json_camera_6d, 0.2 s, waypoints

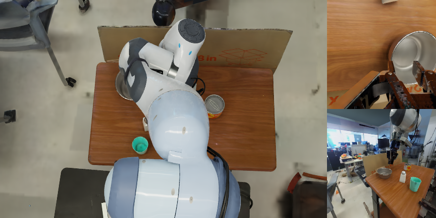R -37 -90 1260, -30 27 92, -95 -4 -30, 33. Camera 1291, 0 -28 -96
{"arm": {"position": [-0.037, -0.090, 1.260], "rotation": [0.045, 0.962, -0.270, -0.953, -0.039, -0.299], "gripper": 0.033}}

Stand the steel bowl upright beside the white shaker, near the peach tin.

{"arm": {"position": [-0.027, -0.098, 1.270], "rotation": [0.061, 0.958, -0.279, -0.961, -0.020, -0.277], "gripper": 0.033}}
